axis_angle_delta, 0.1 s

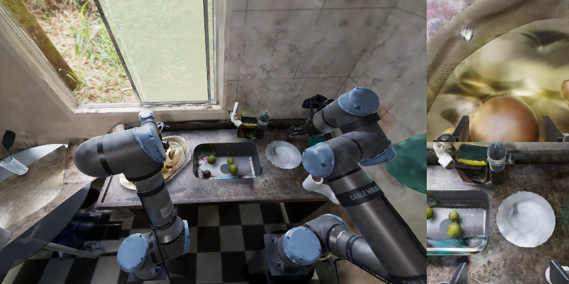R 371 -358 518, 43 1 -90, 2 -100 0, 88. L 597 350 157, 0 0 -100, -26 -97 0, 78. Camera -100 15 1060, 64 -2 -77, -3 -100 -1

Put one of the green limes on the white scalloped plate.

left position: 0.0 -0.1 2.1; rotation: 0.11 0.99 0.01 0.1; gripper: 7.8
